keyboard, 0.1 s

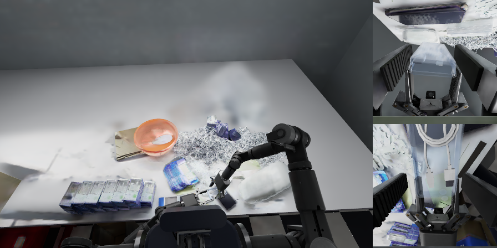R 161 1172 484, -23 97 -3, 34 5 -94, 73. L 143 1199 475, 90 24 37, -39 2 92, 58. Camera 1280, -1 74 67, 100 1 0

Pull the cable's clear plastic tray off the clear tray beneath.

R> d4 w2 z2 L> x16
